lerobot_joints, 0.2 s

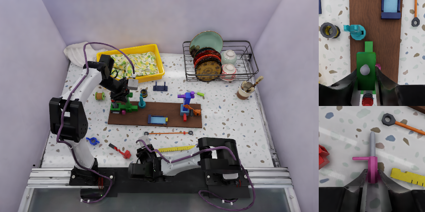R joints 91 109 57 -14 52 56, 112 62 20, 78 25 -57, 35 -93 8, 16. L joints -10 106 89 -65 38 79, 350 163 130, -1 -63 -78, -100 2 0, 20. Camera -159 8 966, 49 -1 -87, 0 -100 1
{"right_j1.pos": 90.6, "right_j2.pos": 108.8, "right_j3.pos": 56.6, "right_j4.pos": -14.1, "right_j5.pos": 51.8, "right_j6.pos": 55.6, "right_grip.pos": 18, "left_j1.pos": -10.0, "left_j2.pos": 106.5, "left_j3.pos": 89.2, "left_j4.pos": -65.4, "left_j5.pos": 38.2, "left_j6.pos": 78.6, "left_grip.pos": 24}

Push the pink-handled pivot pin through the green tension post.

{"right_j1.pos": 89.5, "right_j2.pos": 103.0, "right_j3.pos": 59.3, "right_j4.pos": -19.5, "right_j5.pos": 50.3, "right_j6.pos": 56.1, "right_grip.pos": 0, "left_j1.pos": -10.0, "left_j2.pos": 106.5, "left_j3.pos": 89.2, "left_j4.pos": -65.4, "left_j5.pos": 38.2, "left_j6.pos": 78.6, "left_grip.pos": 5}
